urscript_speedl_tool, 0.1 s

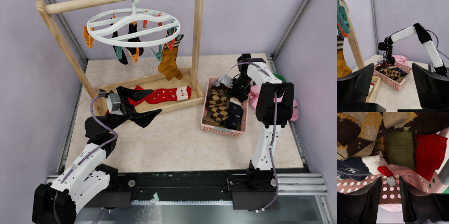R 336 905 577, -9 99 5, 26 -3 96, 37. L -79 600 376, 85 -39 36, 38 -2 -92, 83. Camera 955, -4 88 48, 100 4 0

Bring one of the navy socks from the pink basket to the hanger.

speedl(in_tool([-0.001, 0.002, 0.011, 0.00, 0.00, 0.00]), a=5) # right
rq_move(144) # right
speedl(in_tool([0.000, 0.000, 0.000, 0.00, 0.00, 0.00]), a=5) # left
rq_move(12) # left
